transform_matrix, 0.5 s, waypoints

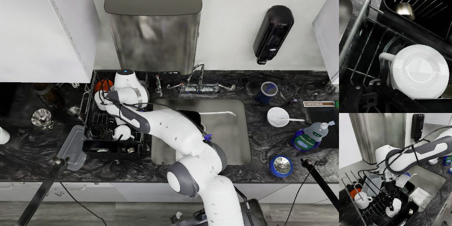R 635 274 141, -35 26 -90, -6 95 30, 88. Camera 95 193 1330, 43 -13 -89, -29 -96 0
matrix: -0.933 -0.064 -0.355 0.635 -0.164 0.951 0.260 0.274 0.321 0.301 -0.898 0.141; gripper: 0.088

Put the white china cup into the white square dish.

matrix: -0.941 -0.082 -0.327 0.642 -0.170 0.953 0.250 0.274 0.292 0.291 -0.911 0.134; gripper: 0.048
